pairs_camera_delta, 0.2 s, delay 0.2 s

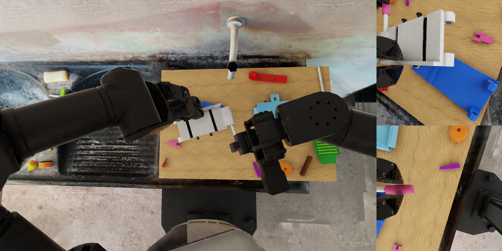R 162 65 719, -1 19 98, -96 27 -6, 17. L 40 -51 728, 45 4 89, -28 -94 18, 6. Camera 890, -9 -12 -99

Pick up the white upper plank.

R: position x=+6 y=+15 z=-4 rotation rx=+0.1 ry=+0.0 rz=+0.1 grip=-17 | L: position x=+0 y=+0 z=+0 grip=-6
